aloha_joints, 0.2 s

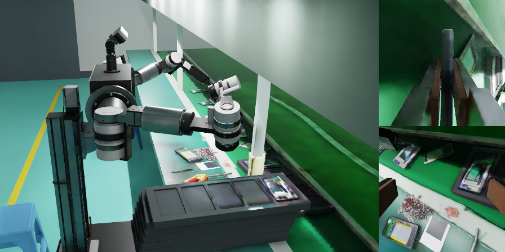R joints -1 67 17 -103 68 58 58, 526 -66 282, 47 65 -60, 55 -74 -38, 74. L joints -14 51 64 -60 147 49 40, 710 451 34, 44 -73 -52, 2 -57 82, 8. Camera 84 -1769 878, 13 93 -34, 99 -14 0
[-0.241, 0.888, 1.113, -1.050, 2.563, 0.850, 0.703, 0.10, -0.022, 1.168, 0.290, -1.804, 1.183, 1.015, 1.014, 1.00]

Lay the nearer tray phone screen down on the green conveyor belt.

[-0.238, 0.889, 1.112, -1.047, 2.562, 0.852, 0.705, 0.00, -0.022, 1.168, 0.290, -1.804, 1.183, 1.015, 1.014, 1.00]
